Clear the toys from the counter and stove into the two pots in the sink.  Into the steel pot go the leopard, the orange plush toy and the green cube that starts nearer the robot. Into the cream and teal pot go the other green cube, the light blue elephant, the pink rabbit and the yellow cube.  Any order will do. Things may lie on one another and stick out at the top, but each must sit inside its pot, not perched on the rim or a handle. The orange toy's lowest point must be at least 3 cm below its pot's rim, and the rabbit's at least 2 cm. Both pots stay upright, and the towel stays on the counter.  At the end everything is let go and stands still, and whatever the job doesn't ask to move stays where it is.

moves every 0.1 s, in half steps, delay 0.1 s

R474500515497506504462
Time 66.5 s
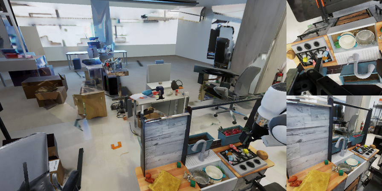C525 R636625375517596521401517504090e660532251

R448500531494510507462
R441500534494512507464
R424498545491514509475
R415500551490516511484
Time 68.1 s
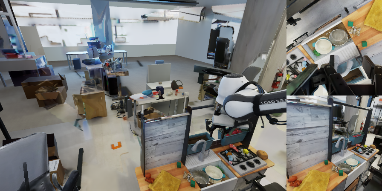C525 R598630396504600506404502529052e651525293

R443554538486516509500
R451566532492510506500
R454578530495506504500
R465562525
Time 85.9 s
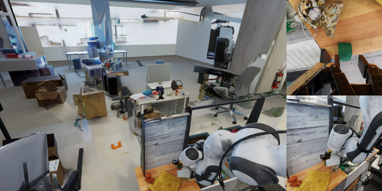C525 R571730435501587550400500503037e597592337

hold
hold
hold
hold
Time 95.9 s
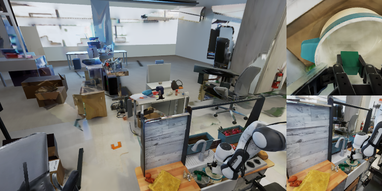C525 R646758440507598518404502526030e652603367

R495508513
R497508508
R498504505
hold
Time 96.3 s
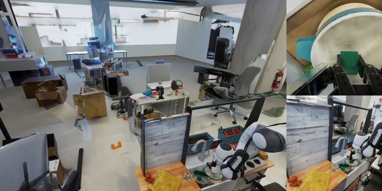C525 R645759441506598520404500527030e653605367

hold
hold
hold
R501498497
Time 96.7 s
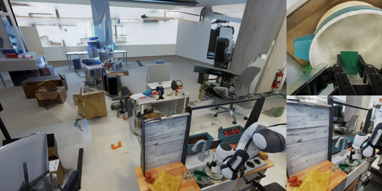C525 R645759442505598520404500527030e653605367

R501498497
R501498497
R501498497
R501498497
R501498497
R501498497500500500514
R501498497500500500508
R501498497500500500508
R501498497
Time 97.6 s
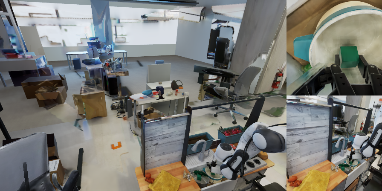C525 R645759442505598520404500527037e653605367

R501498497
R501498497
R501498497
R501498497
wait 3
R502466499
R502432499
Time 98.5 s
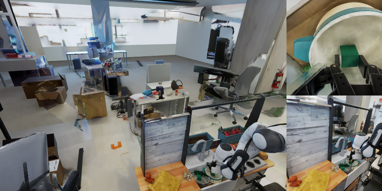C525 R645759441505598520404499527037e653603367

R500390496
R497356493
R483348477496496497500
R467352462495492498500
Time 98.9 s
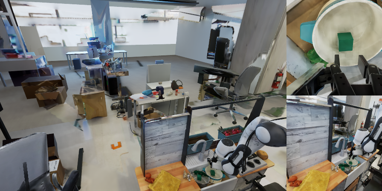C525 R644743444504597523404498527037e653592365

R458392449493478494500
R455428446492464493500
R452464445493454490500
R449486449494450492500
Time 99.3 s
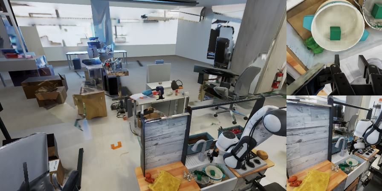C525 R637729439502597522401499513037e652578362

R440496453494448492500
R432498459497448493500
R423496463497448493500
R418494466497446493500
